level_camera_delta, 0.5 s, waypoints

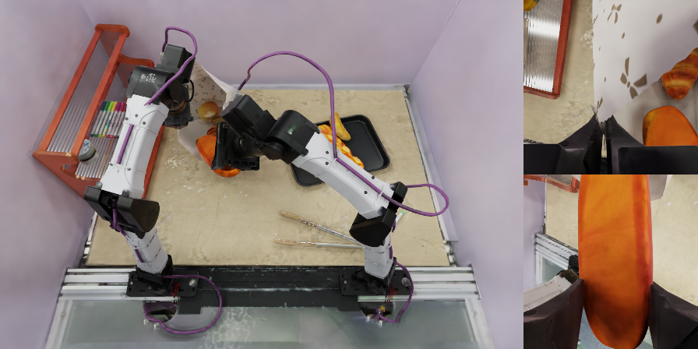R -86 670 383, -53 77 37, 85 49 21, 53. L -222 683 517, -20 85 48, 98 13 17, 4. Camera 977, 0 88 47, 100 0 0

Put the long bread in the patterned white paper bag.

R481528533503499500459 L500500500500500500496
